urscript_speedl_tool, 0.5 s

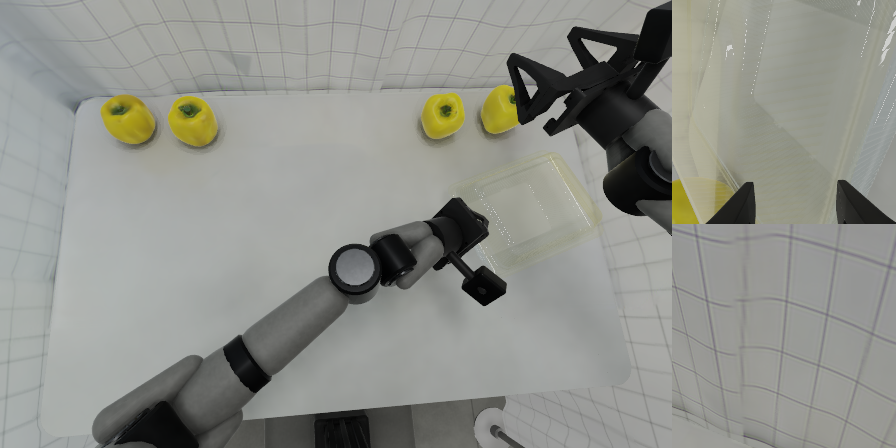R 275 331 297, -43 19 88, 90 -2 44, 88. L 262 526 124, 79 54 28, -39 81 -45, 31. Camera 621, 6 97 23, 100 -6 0

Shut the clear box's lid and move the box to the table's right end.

speedl(in_tool([0.000, 0.000, 0.000, 0.00, 0.00, 0.00]), a=5) # right
rq_move(0) # right
speedl(in_tool([0.011, -0.013, -0.110, 0.01, 0.01, 0.00]), a=5) # left
rq_move(103) # left
